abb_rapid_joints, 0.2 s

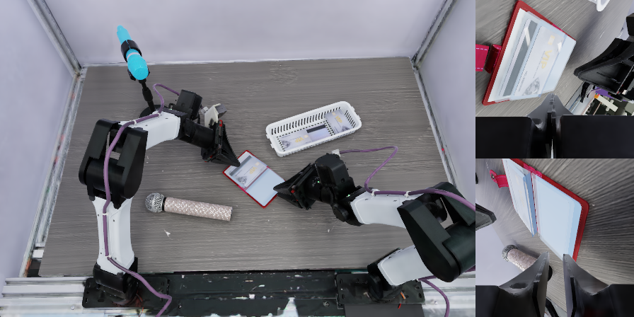R joints 28 83 22 21 -13 78, 252 -85 41, 53 55 -64, -43 -48 -77, 14. L joints -20 120 76 -24 51 -28, 333 36 59, -4 -81 -59, -1 -59 81, 0. Camera -166 14 960, 49 2 -87, -1 -100 -2
T_ROB_R: MoveAbsJ [28.0,83.4,21.5,20.5,-12.9,77.6], vmax, fine, tool0;
T_ROB_R: g_MoveTo 13.8;
T_ROB_L: MoveAbsJ [-19.7,119.7,75.7,-24.2,50.5,-28.1], vmax, fine, tool0;
T_ROB_L: g_MoveTo 0.0;

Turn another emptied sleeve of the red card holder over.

T_ROB_R: MoveAbsJ [28.2,82.7,23.1,19.3,-13.5,78.7], vmax, fine, tool0;
T_ROB_R: g_MoveTo 13.9;
T_ROB_L: MoveAbsJ [-19.6,123.2,77.4,-25.9,49.5,-25.1], vmax, fine, tool0;
